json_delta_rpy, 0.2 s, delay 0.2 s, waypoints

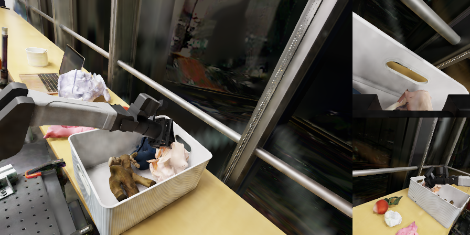R 676 -14 119, 87 -17 -47, 17 -78 60, 30. Camera 281 -387 560, 62 62 -49, 77 -60 22

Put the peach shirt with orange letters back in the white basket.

{"arm": {"position": {"x": -6.8, "y": 0.4, "z": -1.9}, "rotation": {"roll": 0.7, "pitch": -0.7, "yaw": 0.1}, "grip": 0.26}}
